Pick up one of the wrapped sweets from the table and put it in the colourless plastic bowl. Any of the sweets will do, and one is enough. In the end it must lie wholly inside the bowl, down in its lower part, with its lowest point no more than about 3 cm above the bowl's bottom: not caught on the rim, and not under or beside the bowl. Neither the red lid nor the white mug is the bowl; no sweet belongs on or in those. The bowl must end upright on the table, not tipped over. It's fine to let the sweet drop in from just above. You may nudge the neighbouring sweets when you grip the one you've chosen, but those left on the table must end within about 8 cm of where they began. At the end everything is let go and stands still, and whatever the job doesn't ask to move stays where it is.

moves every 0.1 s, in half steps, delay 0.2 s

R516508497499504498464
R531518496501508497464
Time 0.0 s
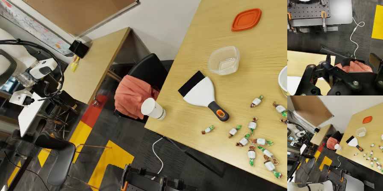C537 R359565335477595478410488543088e360470234

R564536490502516495467
R589550487503522492476
R617568480504530489486
R635580476503536488495
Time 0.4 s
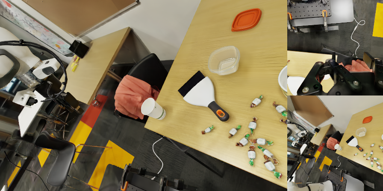C537 R363568335477595480412488546063e360470234

R642588473502540486500
R644592472502542486500
R642596473502542486500
R639598476501542484500
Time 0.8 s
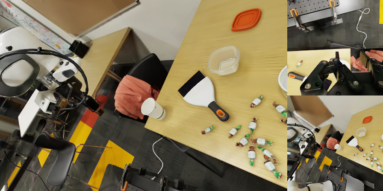C537 R383580332479597485420492560053e361470236

R637602477501542484500
R636604478501540484500
R634610479502540486500
R632614480502542486500
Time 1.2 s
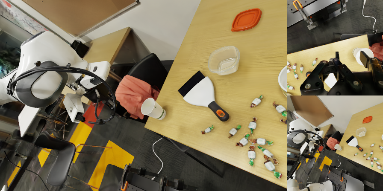C537 R405594328484598491434496575053e365470242

R627620480500542487500
R626624480500542487500
R614626484500540487500
R608624489500538487500
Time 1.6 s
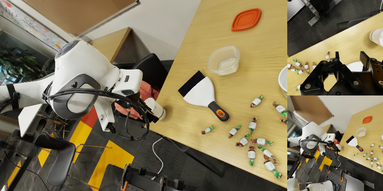C537 R424611324489599497451498587053e374472253

R590616495499534489500
R580610500500532491500
R564598505501528493500
R554588506501526493500
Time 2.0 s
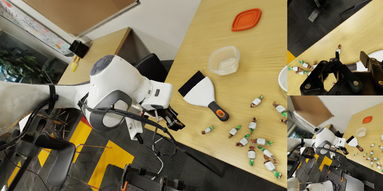C537 R438628321495600499467500594053e385477266

R541572507502520495500
R532558507502518495500
R523540507501514497500
R517528508501512497500
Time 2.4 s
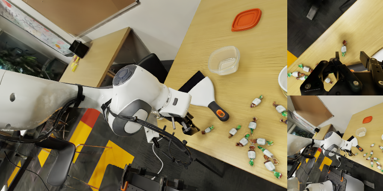C537 R445641320499600499477501597053e393484275

R512514507502508499500
R511506508502506499500
R508502507502506499500
R507500506
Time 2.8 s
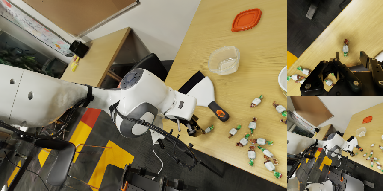C537 R447645320500600499480501598053e395487279

R505500506
R504500505
R504502505
R504502503
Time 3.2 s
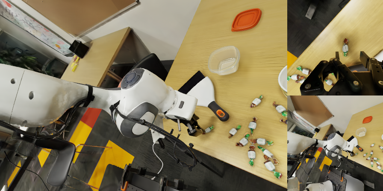C537 R447645321500600499481501598053e395487279

hold
hold
hold
hold
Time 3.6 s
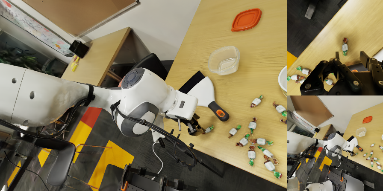C537 R448646321500600500483500598053e396488279

hold
R500508500
R502518499
R502534499
R504546498
R504556498
R505560497500494500500
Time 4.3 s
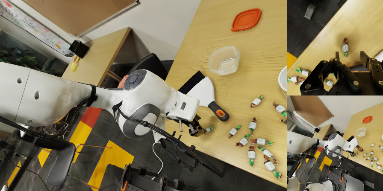C537 R448648321500600500484500599053e397489280

R506556499500494500500
R506550499501494502500
R505538502501494502500
R505528502500494500500
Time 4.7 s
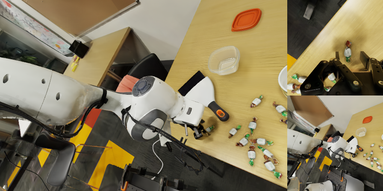C537 R448656320500600500484500599053e401494284

R505518502500494500500
R503512501500494500500
R501506502500494500500
R501502502500494500500
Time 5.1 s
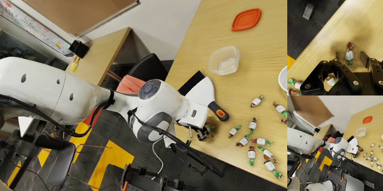C537 R448660320500600500484500599053e404498286

R500500500500494500500
hold
hold
hold
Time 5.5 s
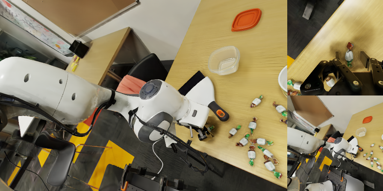C537 R448661321500600500484500599053e404499286

hold
hold
R500500500500500500460
R500498500500500500460
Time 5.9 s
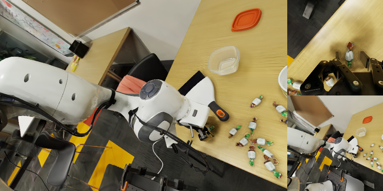C537 R449661320500600500482500598053e404499286

R500498500500500500460
R500498500500500500460
R500488500500500500469
R500478500500500500478
